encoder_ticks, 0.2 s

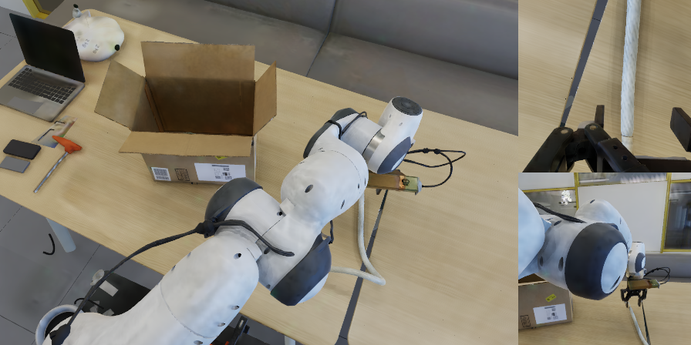R joints -26 61 9 -61 -11 118 -35, 708 -266 88, -7 0 -100, -32 95 2, 62. Camera 85 -210 1043, 48 23 -85, 42 -91 0
1753,2747,2155,1354,1926,3392,1650,62

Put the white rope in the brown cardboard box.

1754,2751,2154,1360,1925,3394,1654,62
